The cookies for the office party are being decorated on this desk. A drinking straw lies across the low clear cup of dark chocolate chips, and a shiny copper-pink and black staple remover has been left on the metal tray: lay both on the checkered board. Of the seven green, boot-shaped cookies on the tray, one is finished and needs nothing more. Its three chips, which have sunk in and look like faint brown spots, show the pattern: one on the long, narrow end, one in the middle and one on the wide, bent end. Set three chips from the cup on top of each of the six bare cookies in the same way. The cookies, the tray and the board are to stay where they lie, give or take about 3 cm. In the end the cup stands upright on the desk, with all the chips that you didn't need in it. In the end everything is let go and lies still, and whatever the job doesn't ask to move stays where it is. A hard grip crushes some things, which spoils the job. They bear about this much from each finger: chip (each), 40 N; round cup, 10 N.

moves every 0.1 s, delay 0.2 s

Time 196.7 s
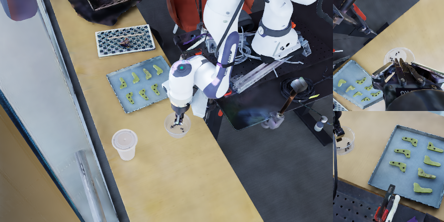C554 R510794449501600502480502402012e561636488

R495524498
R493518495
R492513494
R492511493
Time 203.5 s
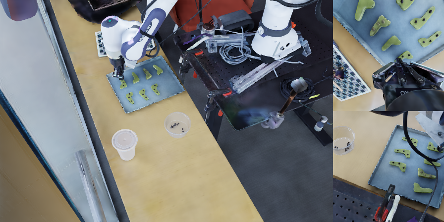C554 R440803519501600499478499402006e531663524

R498494502
R500497502
R501499502
R502499502
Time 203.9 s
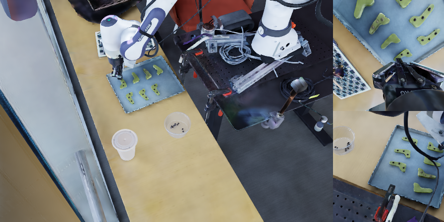C554 R439802518500600499478499402006e531663524

R502500502
R502500502
R502500502
R502501502
R502502502
R501504502
R501505502
R501504502
R500503501
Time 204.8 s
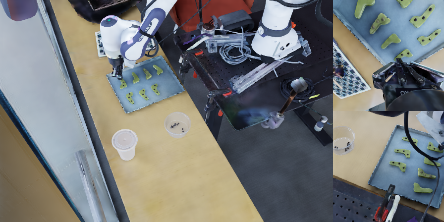C554 R439802519501600499479500402006e531664524

R499502501
R499501501
R498501501
R498501501
R498501501
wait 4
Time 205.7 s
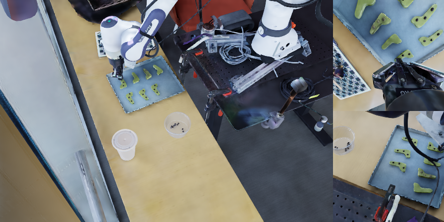C554 R440803519501600500480500402006e531664524

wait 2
R500496500
R500491500
R499493500
R499495501
R500496501
R501497500
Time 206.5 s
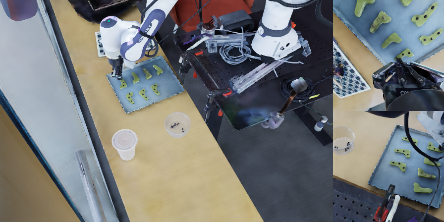C554 R439803519500600500480500402006e531665524

R502497500
R502497500
R502499500
R502500500
R502501500
R502502500
R502503500
R502503500
R502502500
hold
R501501500499500500514
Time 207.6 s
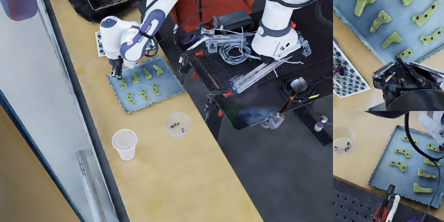C554 R439803519500600500480500402006e531665524

R501501500499500500514
R501500499499500500513
hold
R501493500
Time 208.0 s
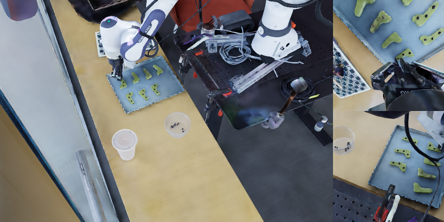C554 R439803519500600500480500402020e531665524

R502486500
R503477499
R504467498
R517456487499501500492
R532447476500501499492
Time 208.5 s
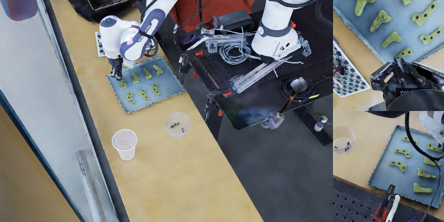C554 R437801519499600500480500402020e532662524

R552453458500503498495
R567462445500504498500
R576475438500505499500
R579484438500506500500
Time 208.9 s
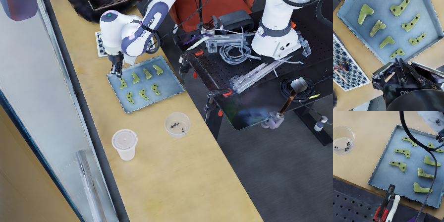C554 R444790510500600500478500402012e536652520

R579489441500507500500
R577490444500508501500
R574488445500509501500
R572487445500509501500
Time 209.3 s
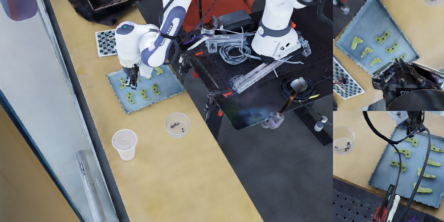C554 R464789489501600500474501403012e543642510

R570486446499509501500
R568487446499508502500
R566487448499507502500
R565488449500506502500
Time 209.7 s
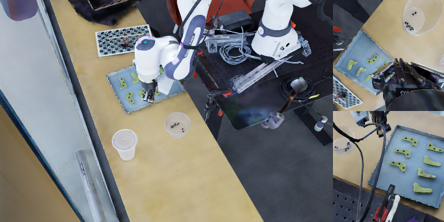C554 R483789470501600500468501405012e551637500

R556491458500505502500
R546493466500504502500
R531497481499504501500
R519500491499503501500
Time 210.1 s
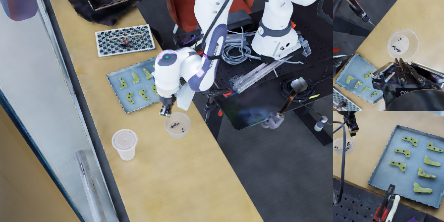C554 R501789453501600501465501406012e559634492

R509501500499503501500
R504502503499503502500
R503503502499503502500
R502503502
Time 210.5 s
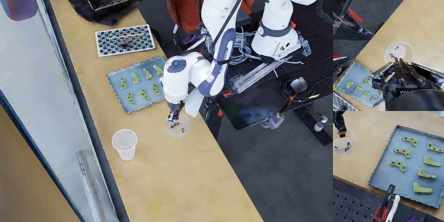C554 R505790450501600501465501406012e561634489

R502502501
R502501501
R502499501
R502499500
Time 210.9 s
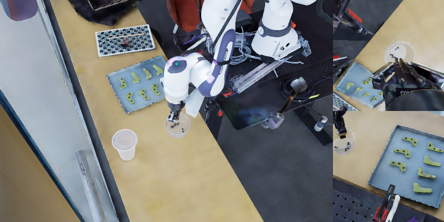C554 R505791450501600501464501407012e561634489

R502499501
R502498501
R502498501
R501498501
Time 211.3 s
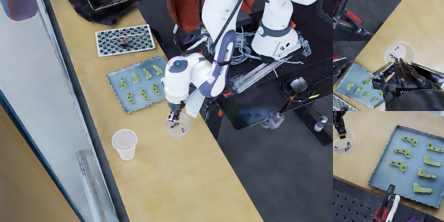C554 R506791450500600500463500407012e561634489

R500497501
R500497501
R500497501
R501497500
R501497500
R501498500
hold
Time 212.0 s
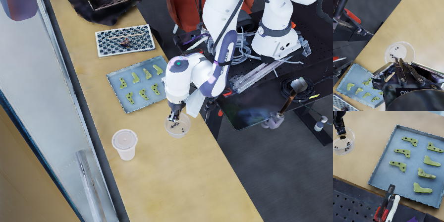C554 R506791450499600500462500407012e562634489

hold
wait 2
R508508496505499497500
R515515491510499495500
R513522491509500496500
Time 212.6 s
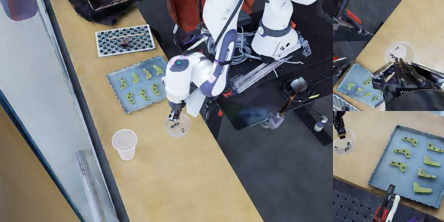C554 R506790451500600500462500407012e563634488

R505527491507499498500
R499533496505499500500
R496535501504500500500
R494530502
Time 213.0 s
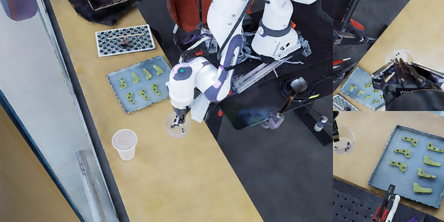C554 R512794448503600506463507407012e564636484

R493525499
R492518497
R491513496
R491511495
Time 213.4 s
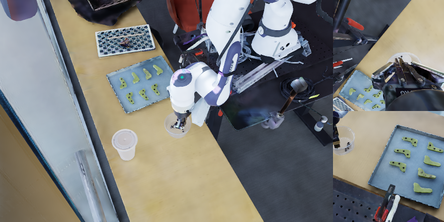C554 R513800450505600508462510408012e563640482

R491510495
R492512496
R493513497
R495512499
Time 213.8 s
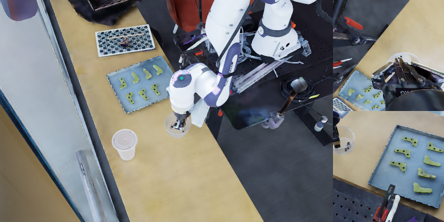C554 R512800449504600508462509408012e563641482

R496510499
R497507499
R497505499
R497503499
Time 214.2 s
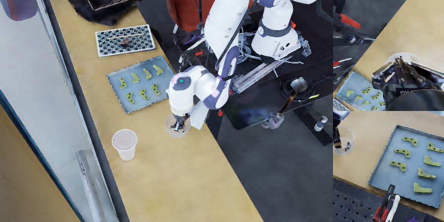C554 R512803449504600509462509408012e562643481

R497503499
R497504499
R498506500
R498506500
R499506501
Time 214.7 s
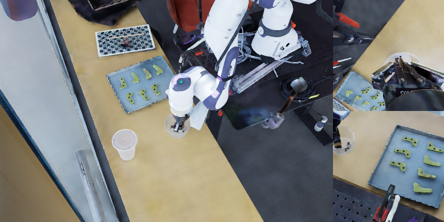C554 R511803448503600509463509408012e562644481

R499506500
R499505500
R499504500
R499502500
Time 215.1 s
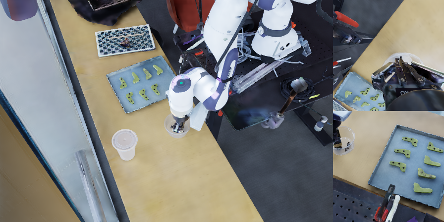C554 R511805449503600509463509408012e561645480

R499502500500500500488
R499502500500500500488
R499502500500500500492
R499502500500500500494
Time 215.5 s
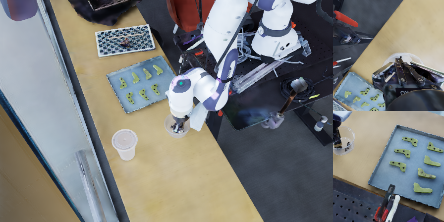C554 R511805448503600509463509408006e561645480

R500502500500500500494
R500502500500500500494
R500502500
R500502500
hold
hold
hold
R500501500
hold
R500500500
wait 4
R500493502
R500486504
R499473503
R499459503
R491439513
R487423523
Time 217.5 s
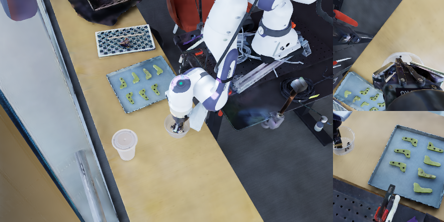C554 R510804448502600509463509408006e562643481

R476432548500500497494
R468448567499499497494
R461468581498498497494
R458482587497498497494
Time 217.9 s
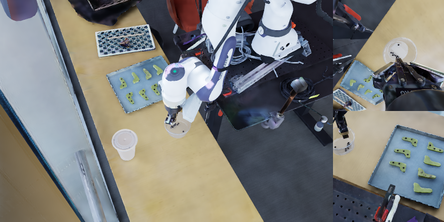C554 R499790455499600508461507408006e561637488

R456488584496498498494
R455490577495497499494
R453491570494497500494
R450492565494497500494
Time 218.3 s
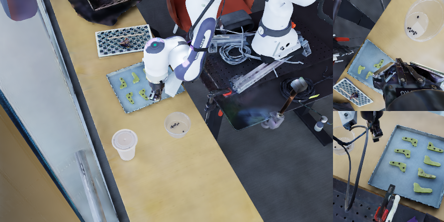C554 R483788484501600507460506408006e553635501

R447496563494497500494
R446500563494497500494
R453513553495498499494
R461525543496498498494
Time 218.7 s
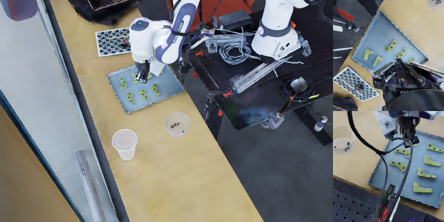C554 R466788507498600504461503408006e544638513

R475530521496498497494
R487531503497497497494
R494522492497497497494
R497511488497498498494
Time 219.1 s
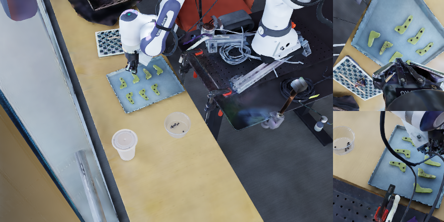C554 R457797521498600503461502408006e538646521

R498500489497498498494
R498493492497498499494
R499490493497498499494
R500489494497498498494
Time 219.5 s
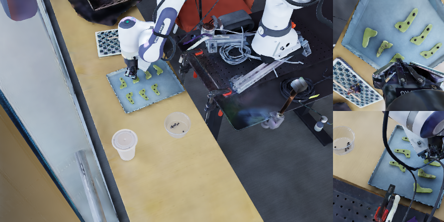C554 R456803520499600502462502408006e535652521

R501491494497499498494
R502492494497499498494
R503494495498499498494
R504496496498499498494
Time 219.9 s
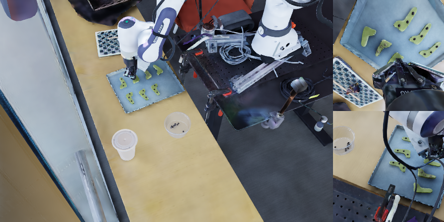C554 R455802519498600502462501408006e535653521

R504496496498499498494
R503496497
R503495497
R502495497
